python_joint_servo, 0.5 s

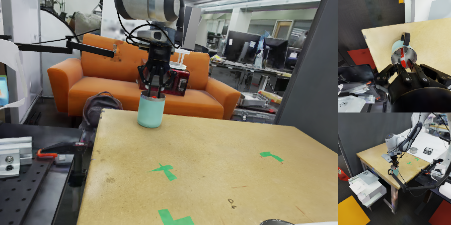R joints 19 29 27 -118 -26 133 159, 399 379 118, -2 -18 -98, 99 -12 1, 30. Camera 264 -366 340, 25 90 -35, 97 -19 18
arm.servo_j([0.333, 0.499, 0.472, -2.062, -0.460, 2.324, 2.780])
arm.gripper.move(0.030)

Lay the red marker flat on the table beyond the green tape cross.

arm.servo_j([0.434, 0.525, 0.355, -2.068, -0.419, 2.392, 2.751])
